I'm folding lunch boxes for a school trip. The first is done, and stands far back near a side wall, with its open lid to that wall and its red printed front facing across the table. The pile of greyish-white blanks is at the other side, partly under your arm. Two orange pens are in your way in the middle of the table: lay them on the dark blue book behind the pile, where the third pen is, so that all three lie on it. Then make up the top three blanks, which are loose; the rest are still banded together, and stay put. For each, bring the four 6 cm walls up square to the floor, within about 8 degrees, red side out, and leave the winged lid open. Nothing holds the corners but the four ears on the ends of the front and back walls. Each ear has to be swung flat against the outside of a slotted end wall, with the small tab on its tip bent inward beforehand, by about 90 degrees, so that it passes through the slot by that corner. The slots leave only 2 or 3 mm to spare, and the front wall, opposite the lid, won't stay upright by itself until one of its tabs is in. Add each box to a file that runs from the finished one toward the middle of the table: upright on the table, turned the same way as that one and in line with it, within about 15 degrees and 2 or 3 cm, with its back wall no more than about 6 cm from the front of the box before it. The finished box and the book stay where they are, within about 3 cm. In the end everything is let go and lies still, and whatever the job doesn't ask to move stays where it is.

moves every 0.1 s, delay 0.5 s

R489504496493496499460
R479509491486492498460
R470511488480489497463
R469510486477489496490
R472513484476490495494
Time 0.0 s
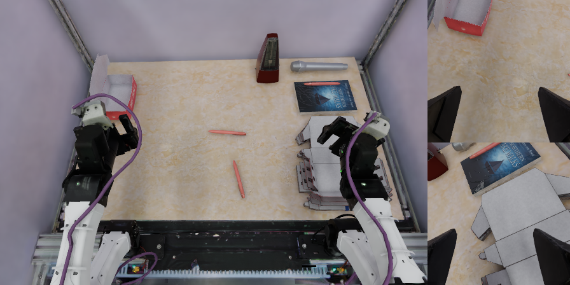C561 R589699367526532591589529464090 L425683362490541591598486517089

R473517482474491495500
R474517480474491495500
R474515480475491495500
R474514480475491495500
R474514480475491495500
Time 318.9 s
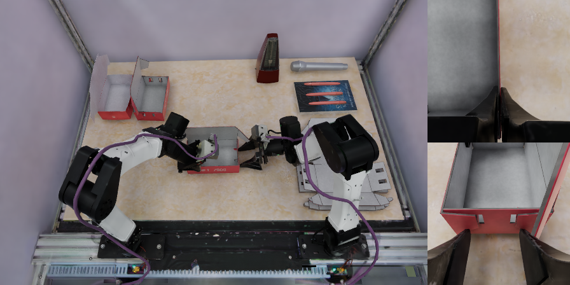C561 R513737367402521500500499600057 L480733355562578497498498400002

L503499499
L503500498
L503499499
R501501499 L502499499
R501501499 L502500499
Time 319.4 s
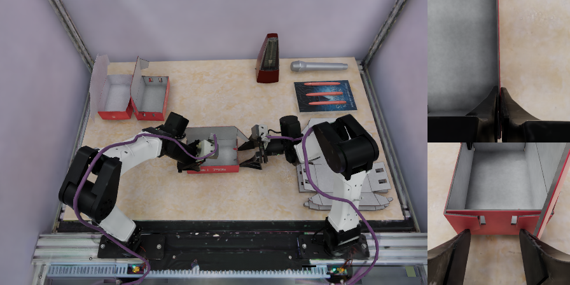C561 R513736367402519499498498600057 L479733355562579497498498400002

R515497499 L503500499
R529493499 L503499499
R542489498499501498500 L503500498
R550486501498508494500 L502500499
R552488500495514489500 L502500499
R542497494492514488500 L502500499
R540494490489517484500 L503486501499500499499
R541495488486522480500 L503473504499498499499
R545494489485527478500 L504468511500493498499
R548494490485530476500 L505468517501487498499
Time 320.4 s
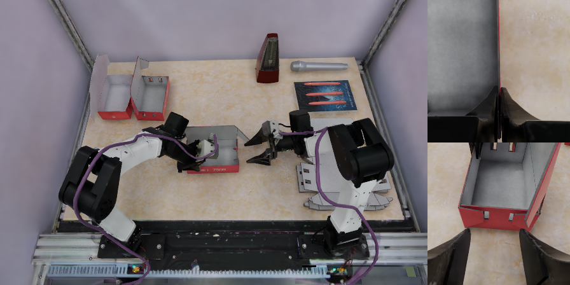C561 R519728367401516496494493600057 L479733355562579497498498400002

R541510492482527479500 L504474515502487498499
R544519493478529480500 L505476520502481498499
R547520495477532481500 L506475527504476498499
R553515496478535481500 L508473534505471497499
R555508496480537482500 L510472539507468497499
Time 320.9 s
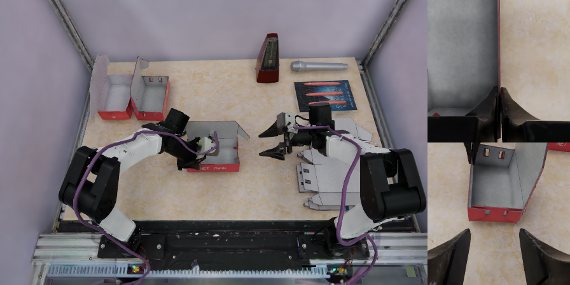C561 R528711365403521508505488599057 L479730356561579496498497400002

R557509497480537484500 L510472541508466497499
R558512499479538486500 L510472543508465497499
R559516499479539487500 L510471544508465496499
R559517497479539488500 L510470546509465496499
R559515497480539489500 L511472546509465495499
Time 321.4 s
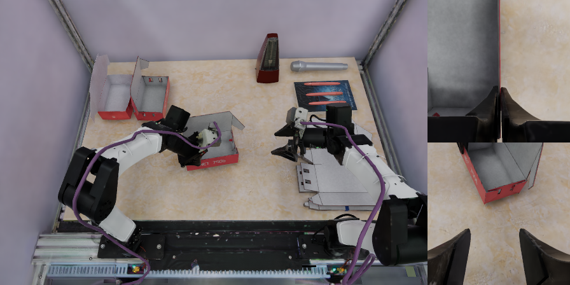C561 R538702361410534527526492596057 L480728359559580504516492402002

R560513497481540489500 L511475545508464496499
R560513496481540490500 L510478543507464496499
R561513495482540490500 L509478543507464496499
R562513494482540491500 L508476544508464495499
R562512493482540491500 L507475544508464495499
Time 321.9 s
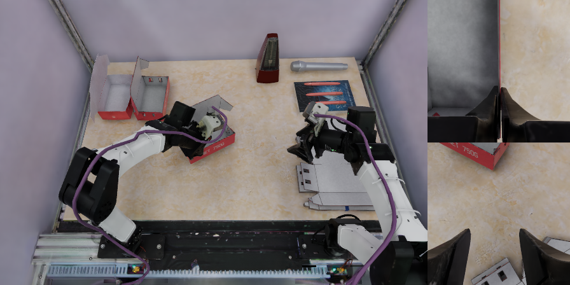C561 R551695359425544549554497584057 L481726367552582524549495413002

R562511492482540491500 L506475545508464495499
R562510491482540491500 L505476543508465496499
R563510490482540491500 L502478542507466496499
R564509489482541492500 L500481540507467497499
R564509487483541492500 L497482542506468497499
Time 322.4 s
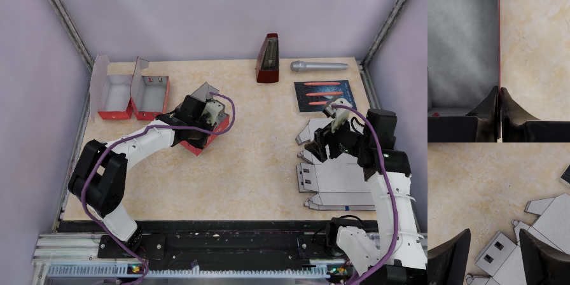C561 R566691357448552568580502560057 L484723377537583542578498437002

R565509486483541492500 L496482543506470498499
R553513487484533493500 L493483546506473498499
R542516489486525494500 L489484548507475498499
R532519490487519495500 L482487551507480498499
R529520491488516495500 L476489555507484499499
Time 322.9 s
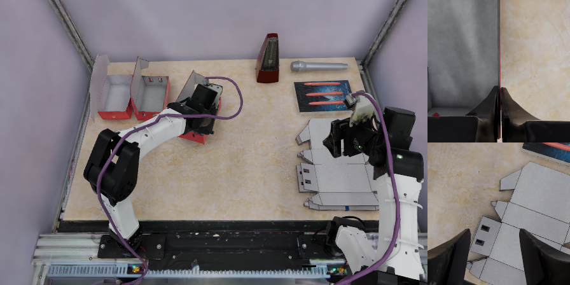C561 R579686356474560576595503531057 L487721389520582554594499466002

R528518492489515495500 L476489550507488499499
R528517493490515495500 L478490547507491499499
R525515494491513495500 L482490541507494499499
R520511495494510495500 L485489538507496499499
R514506496496507495500 L487488533506497499499
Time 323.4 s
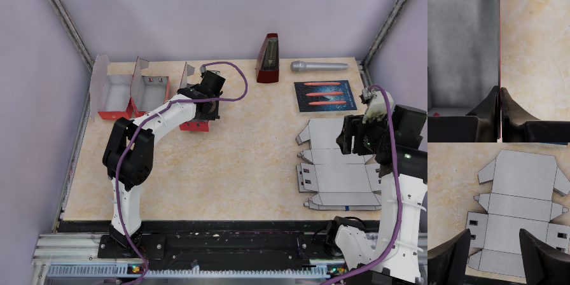C561 R587684354489563577599502512057 L487721403508582557599499487002

R510503497498505495500 L489491526506497499499
R506502498499503497500 L490492521506498499499
R503501499 L492493518507498498499
L492493518507498498499
L492494518507497498499
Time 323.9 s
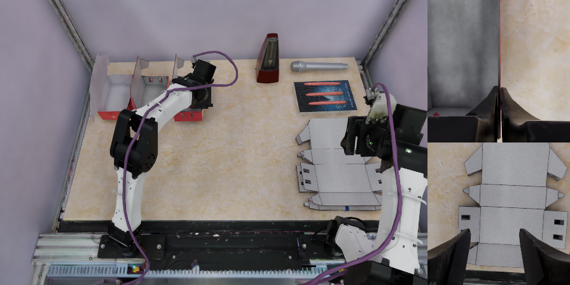C561 R591687353496569572600502503057 L481724415504581558600500494002

L491497517507497498499
L491500516506497499499
L492499515506497499499
L493496515506497499499
L495493514507497498499
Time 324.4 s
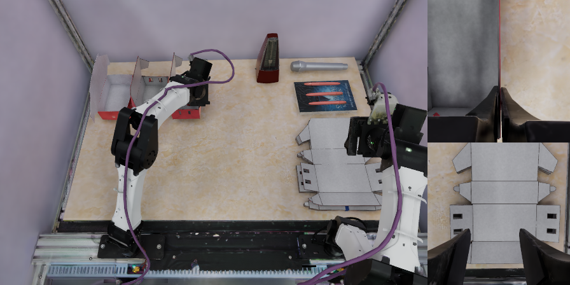C561 R594689353502572570600498498057 L479726419504582558600500493002

L495491513507497498499
L495491513507496498499
L495489513507496498499
L495489513506496499499
L496490509505497499499
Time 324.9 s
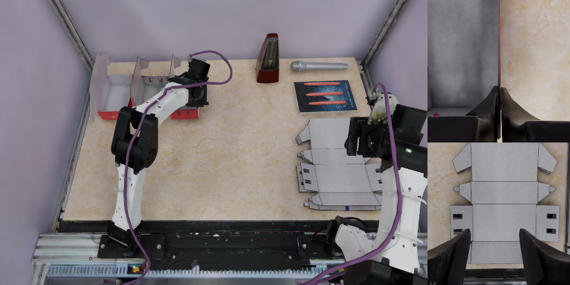C561 R594688352502571570600498498057 L477728420504582558600500493002

L497492505503498500499
L499493503
L499495501
L499495500
L500495500
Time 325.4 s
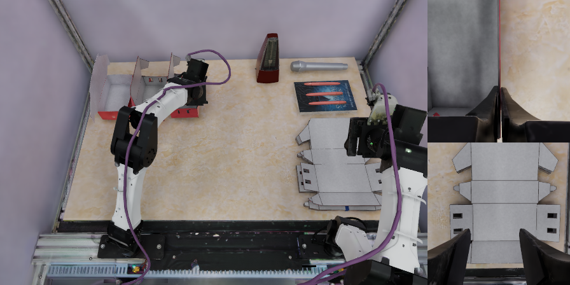C561 R594689352502572570600498498057 L476728422504580560600499494002

L500496500
L501496500
L501496500
L501496500
L501496500
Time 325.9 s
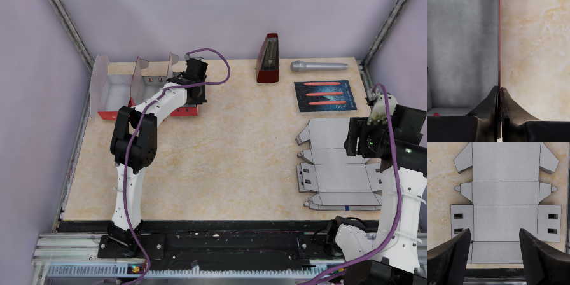C561 R594689352502571570600499499057 L476727423503579562600499495002

L501496500
L501496500
L501496500
L500502500
L500507500
L499510501
L499513501
L499515500
L498518499
L498519499
L498521499
L499521499
L498519499
L498518499
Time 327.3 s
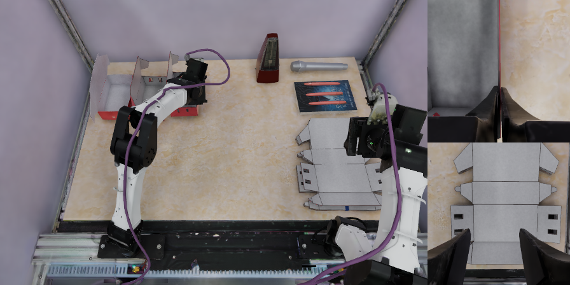C561 R594689353502571570600499499057 L476728424503578563600499496002

L498518498
L498517498
L498518498
L498518497
L498517497
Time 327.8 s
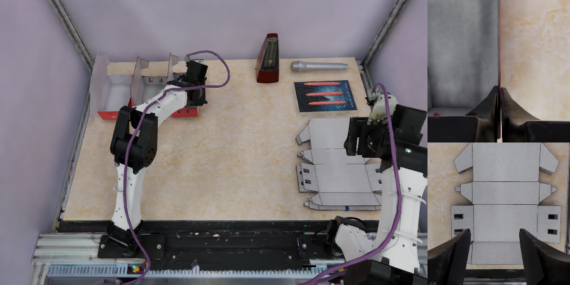C561 R594689353502571570600499499057 L476729424504577564600499496002

L498514498
L499511500
L499510499
L499509499
L500506498
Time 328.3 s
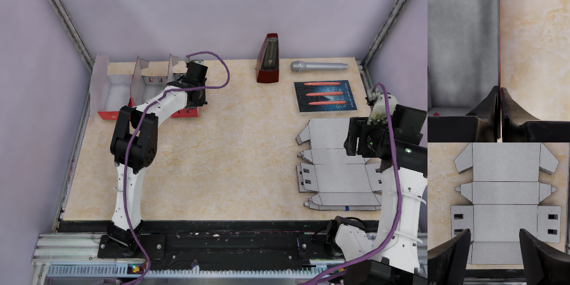C561 R594689353502571570600499499057 L476730424504577564600499496002

L500503498
L500503498
L499503498
L500503498
L500503498
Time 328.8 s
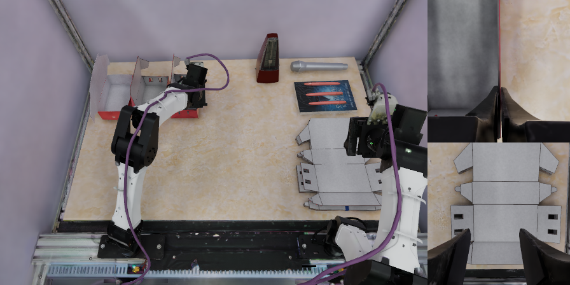C561 R594689353502571570600499499057 L476733424504577563600499496002

L500503498
L500503498
L500503498
L500503498
L500503498
L500500498499500500526
L500497498499500500526
L499482498499500500522
L500462500
L506444496503500499500
L512430491505500498500
L518431479506500497500
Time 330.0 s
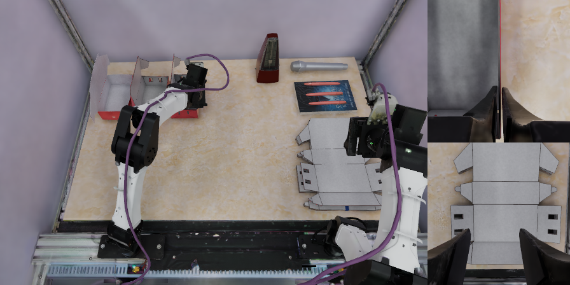C561 R594689353502571570600499499057 L476733424503577563600499496005

L522430470507499497500
L522435477509499496500
L521443474509499497500
L518456470507498497500
L518463461505497497500
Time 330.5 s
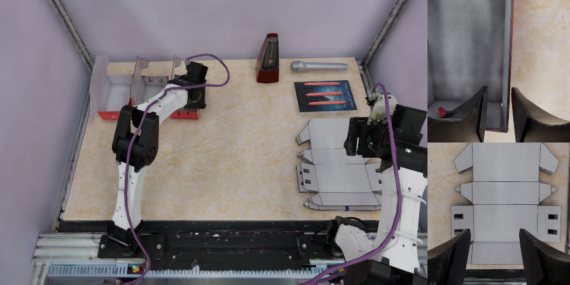C561 R594689353502571570600499499057 L474732420501583556600502496027

L521462459506497496500
L528460459507497491500
L530461462507497487500
L526464468507497486500
L529468471506497482500
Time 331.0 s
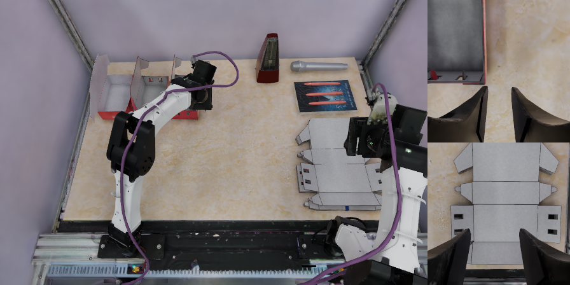C561 R594689353502571570600499499057 L481721412503582558600500494027

L535472471506498478500
L536472474505499477500
L540472474505500474500
L544470474505500472500
L541470477506500473500
